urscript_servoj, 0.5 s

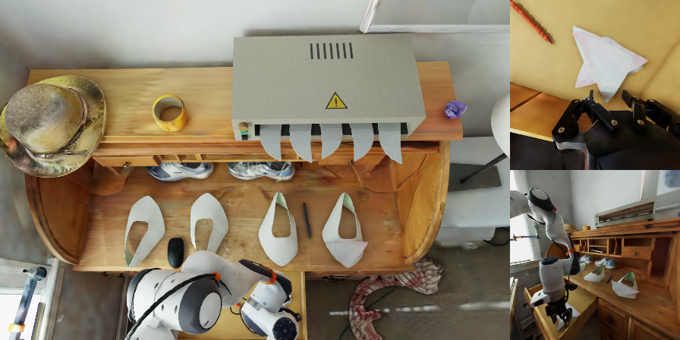R joints 17 54 -35 -141 110 151 32, 256 -219 31, 0 -1 -100, 52 -86 0, 69. Camera 335 -145 1435, 34 8 -94, 16 -99 -2
servoj([0.3053, 0.9459, -0.6061, -2.4535, 1.9178, 2.6331, 0.5592])
rq_move(56)

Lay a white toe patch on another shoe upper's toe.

servoj([0.3093, 0.9527, -0.6058, -2.4466, 1.9144, 2.6315, 0.5751])
rq_move(57)
